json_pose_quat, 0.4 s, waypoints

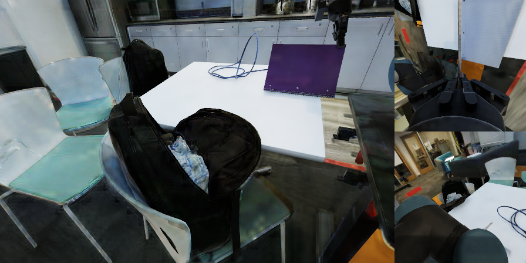R 247 -431 174, -21 56 -80, 0 -82 -57, 5. Camera 381 532 369, 40 -71 -57, -89 -44 -8
{"arm": {"position": [0.247, -0.431, 0.174], "rotation": [0.298, -0.949, -0.032, 0.102], "gripper": 0.005}}

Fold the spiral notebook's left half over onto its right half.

{"arm": {"position": [0.248, -0.449, 0.156], "rotation": [0.344, -0.933, -0.039, 0.101], "gripper": 0.000}}
